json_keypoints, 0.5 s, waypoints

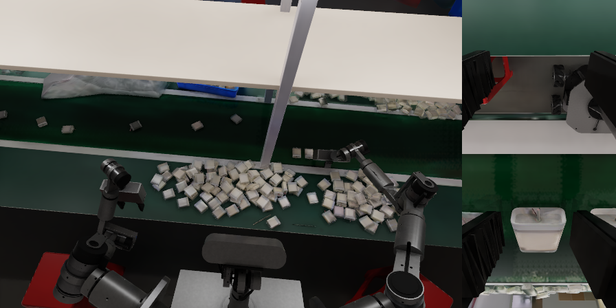R 705 -386 30, 52 -1 -85, 1 100 -1, 51. L 338 447 101, -4 1 -100, -1 -100 -1, 72. Camera -88 20 1179, 55 3 -83, 9 -100 2
{"right": {"points": [642.9, -384.3, 132.0, 705.1, -421.6, 30.0, 705.7, -350.4, 29.2]}, "left": {"points": [342.8, 445.1, 221.3, 337.4, 400.8, 100.8, 338.5, 492.5, 102.0]}}

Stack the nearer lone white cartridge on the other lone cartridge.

{"right": {"points": [570.3, -328.5, 287.4, 588.5, -340.7, 164.2, 583.0, -271.1, 177.0]}, "left": {"points": [342.9, 445.0, 221.3, 337.4, 400.6, 100.8, 338.6, 492.4, 102.0]}}
